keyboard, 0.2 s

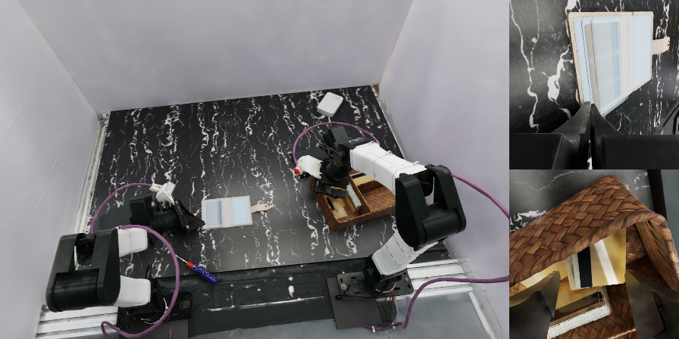R 233 839 469, -18 97 16, 14 -14 98, 66. L -193 873 365, 63 54 55, 66 -75 -3, 0. Camera 891, -2 84 54, 100 2 0

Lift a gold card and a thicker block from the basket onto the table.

R> r1 w1
